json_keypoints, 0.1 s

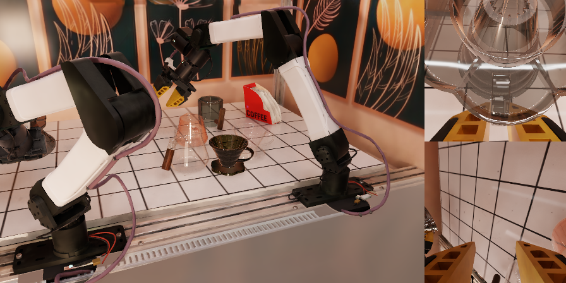R 419 15 153, 11 64 -76, 16 -76 -63, 41. L 234 379 113, 77 -5 -64, -1 -100 5, 13. Camera -615 256 467, 86 -33 -39, -36 -93 1
{"right": {"points": [405.6, -62.0, 243.6, 414.2, 38.7, 172.0, 423.8, -8.2, 133.5]}, "left": {"points": [141.7, 384.5, 189.4, 233.4, 362.6, 113.4, 233.9, 395.5, 111.6]}}

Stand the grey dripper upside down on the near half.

{"right": {"points": [387.7, -69.7, 237.0, 398.1, 4.9, 138.5, 409.9, -52.1, 116.3]}, "left": {"points": [125.0, 392.5, 157.8, 198.4, 382.0, 63.0, 198.8, 402.0, 63.1]}}
